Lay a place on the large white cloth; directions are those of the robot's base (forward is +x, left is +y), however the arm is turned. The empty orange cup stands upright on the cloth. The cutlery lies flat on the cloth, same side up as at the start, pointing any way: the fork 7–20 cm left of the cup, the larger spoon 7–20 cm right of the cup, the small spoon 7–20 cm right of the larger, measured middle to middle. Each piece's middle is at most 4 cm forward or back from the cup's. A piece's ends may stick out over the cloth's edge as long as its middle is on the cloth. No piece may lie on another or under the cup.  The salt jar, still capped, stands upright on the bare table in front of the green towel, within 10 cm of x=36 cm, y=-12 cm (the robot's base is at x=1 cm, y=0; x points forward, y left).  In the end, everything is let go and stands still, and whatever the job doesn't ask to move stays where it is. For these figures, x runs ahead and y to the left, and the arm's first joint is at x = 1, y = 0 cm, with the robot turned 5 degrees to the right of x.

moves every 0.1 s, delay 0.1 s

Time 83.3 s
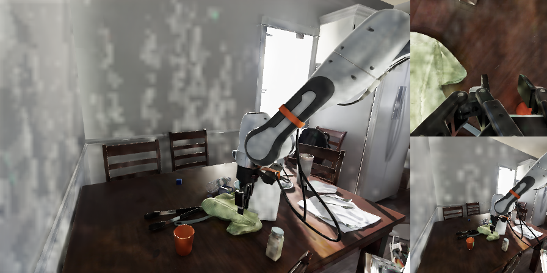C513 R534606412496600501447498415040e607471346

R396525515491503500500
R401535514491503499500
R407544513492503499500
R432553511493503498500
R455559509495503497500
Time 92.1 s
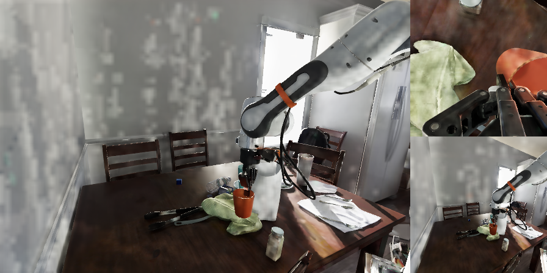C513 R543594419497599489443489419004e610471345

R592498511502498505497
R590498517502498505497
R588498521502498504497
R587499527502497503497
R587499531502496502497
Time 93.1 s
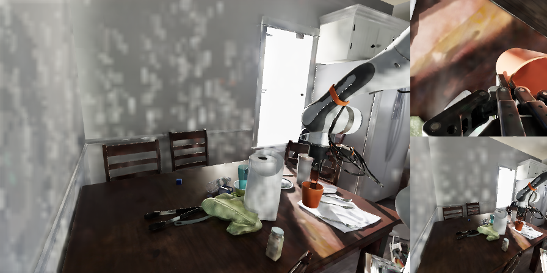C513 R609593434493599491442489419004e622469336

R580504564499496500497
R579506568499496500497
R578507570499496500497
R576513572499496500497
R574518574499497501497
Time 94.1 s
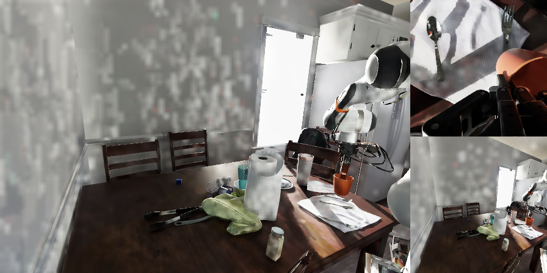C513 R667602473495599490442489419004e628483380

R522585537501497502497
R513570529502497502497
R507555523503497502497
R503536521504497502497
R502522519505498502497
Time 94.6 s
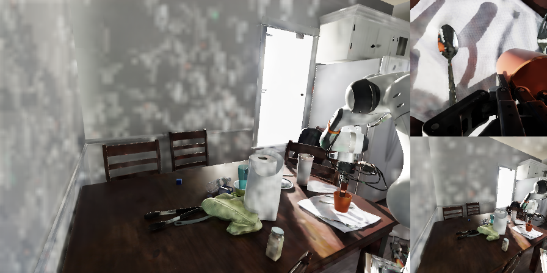C513 R674626478495599485443485419004e631498397

R501513517505498503497
R501509515505498503497
R501508514505498503497
R500509513505498503497
R500509513505498503497
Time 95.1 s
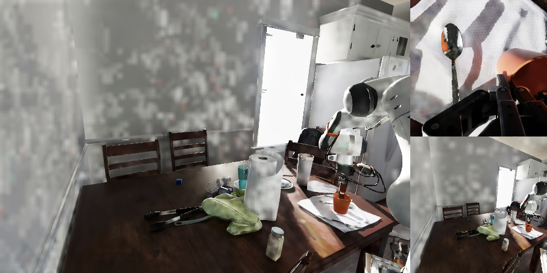C513 R675629480496599486443486419004e631501399

R499509513505498503497
R501509510504498502497
R501507507
R501505504
R500502502
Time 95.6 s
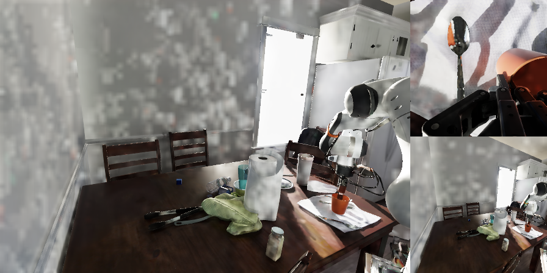C513 R675631483493599490445488417004e633502399

hold
R499498500
R499498499
R499498499
R499499498
R499499498
R499499498
R499499498
R499499498
R499499498
R499499498
R499499498
R499499498
R500499498
R500499498
R500499498
R500499498499501500537
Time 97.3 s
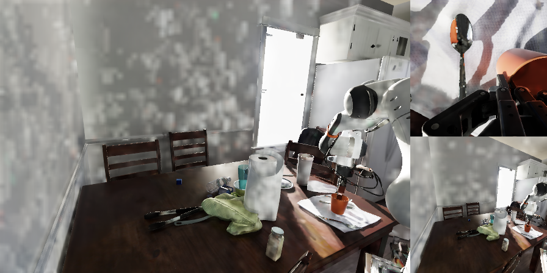C513 R674632484493599490446488417004e633502400

R500499498499501500537
R500499498499501500534
R500499498499501500524
R501487499499501500514
R502475501
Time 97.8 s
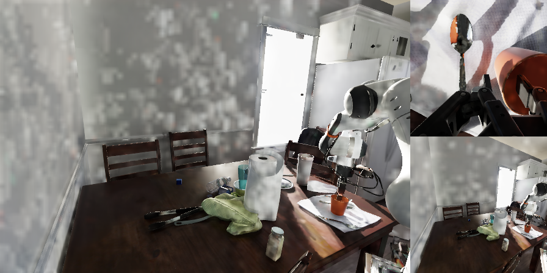C513 R674632484493599490446488417036e633502400

R503456503
R503441505
R505432507499500499540
R506429507499500498540
R507438507499500498540
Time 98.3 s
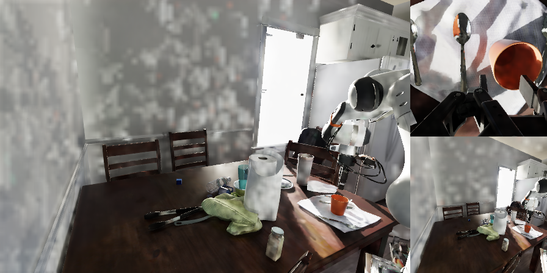C513 R675615485492599491445488417049e632496395

R507449506499500498535
R507470504498500498525
R506487503498499497515
R506499503497499497505
R506503503497500497500
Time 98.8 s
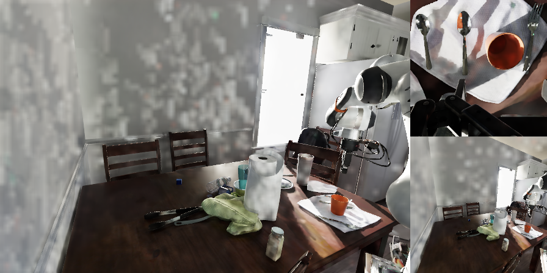C513 R675598486491599492445488417088e632491389

R506504503498500497500
R506503504498500497500
R506503505
R504503505
R503502505
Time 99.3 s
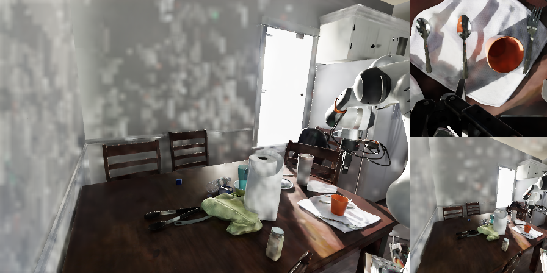C513 R676599485493599490445488417088e632491390

R502502503
hold
hold
R500498499
R500498498
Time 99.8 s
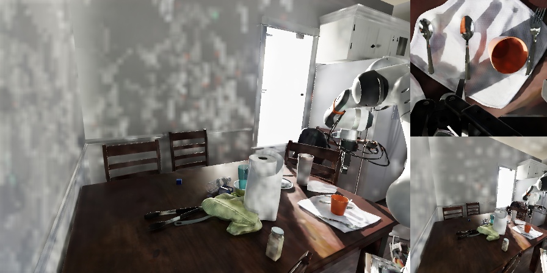C513 R677599487494599490445488417088e632493392

R500499498
R500499498
R499499498
R499499498
R499499498
R499499498
R499499498
R499499499
R498499499
R498499499
R498499499
R498500499
R498500499
R498501499
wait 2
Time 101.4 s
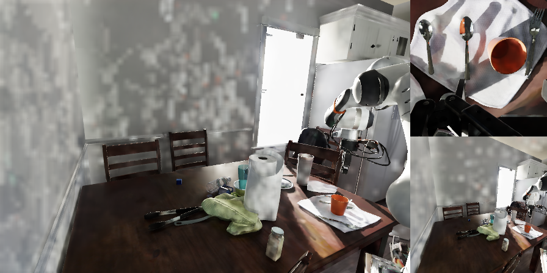C513 R677599486494599490445488418088e632492391

hold
hold
hold
hold
hold
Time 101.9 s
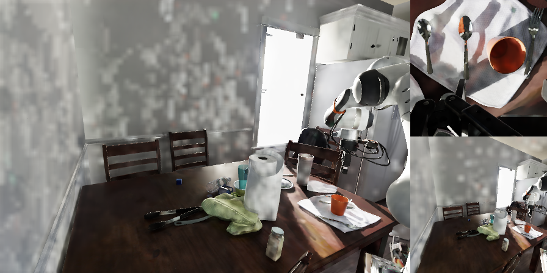C513 R676599486493599489445488417088e632492391

hold
hold
hold
hold
hold
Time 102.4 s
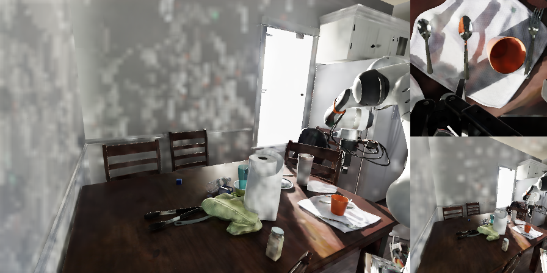C513 R676599486493599489445488417088e632492391

hold
hold
hold
hold
hold
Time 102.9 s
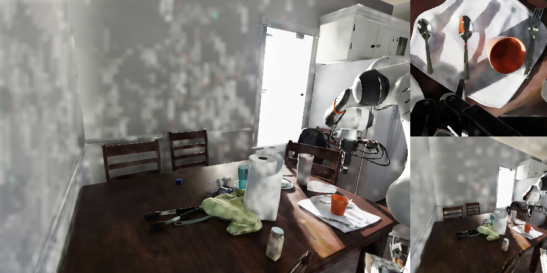C513 R676599486493599489445488417088e632492391

done
